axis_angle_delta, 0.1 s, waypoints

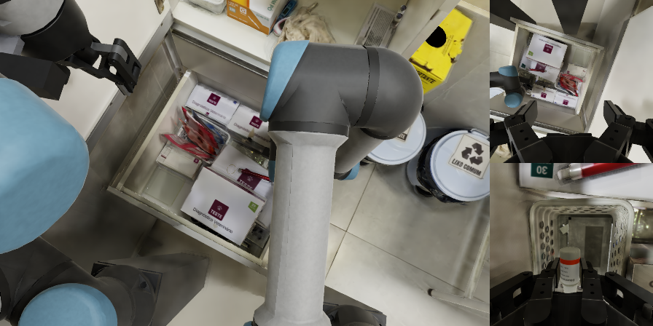R 468 -102 -346, -4 -19 -98, 31 93 -20, 23. L 327 229 341, 0 0 -100, 2 100 0, 79. Camera 151 2 758, 23 4 -97, 17 -99 0

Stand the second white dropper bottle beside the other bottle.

right position: -1.3 1.8 6.0; rotation: -0.19 -0.97 0.13 7.9; gripper: 0.0
left position: 0.0 0.1 0.1; rotation: -0.78 -0.03 -0.62 0.5; gripper: 8.0
